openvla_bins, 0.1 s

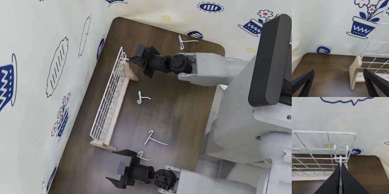R -52 -141 1169, -84 -17 51, 30 -93 20, 3. L -124 252 1127, -89 -13 43, 24 -94 22, 89. Camera 1431, 0 -25 -97

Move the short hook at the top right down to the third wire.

132 132 133 129 128 126 0 128 128 128 128 128 128 252
